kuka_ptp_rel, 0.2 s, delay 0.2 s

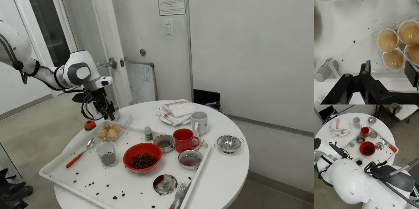R joints 39 53 -26 -86 15 135 17, 682 188 136, 5 -17 -98, 8 98 -17, 54. Camera 154 -534 620, 70 54 -46, 55 -82 -13

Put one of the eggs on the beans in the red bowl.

PTP_REL {A1 -0.14, A2 -0.44, A3 0.96, A4 -1.24, A5 2.73, A6 1.10, A7 2.21}
GRIP(53.8)
